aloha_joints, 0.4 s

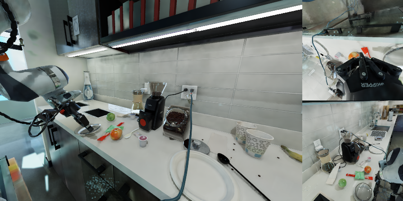R joints -12 -6 45 -163 -65 142 100, 335 92 87, 36 -49 -79, 24 87 -43, 0. Camera 91 -410 355, 85 48 -21, 50 -86 4
[-0.213, -0.097, 0.789, -2.845, -1.129, 2.485, 1.740, 0.00]

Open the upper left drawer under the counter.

[-0.180, 0.098, 0.827, -2.828, -1.384, 2.434, 2.060, 0.00]
